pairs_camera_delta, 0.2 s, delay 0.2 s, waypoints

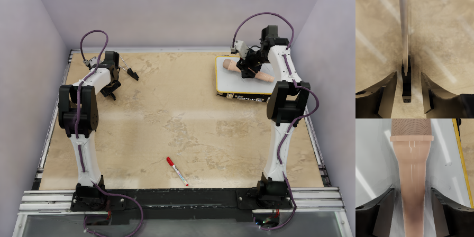R 307 -219 1104, -42 8 91, 39 -88 26, 53. L -320 -128 1128, -44 5 90, 67 -64 37, 38. Camera 959, 0 -48 -88

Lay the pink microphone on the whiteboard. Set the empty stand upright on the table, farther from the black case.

R: position x=+6 y=-4 z=-11 rotation rx=+1.2 ry=+0.8 rz=+0.2 grip=+1 | L: position x=+5 y=+14 z=-4 rotation rx=-2.3 ry=-0.2 rz=-0.2 grip=+1
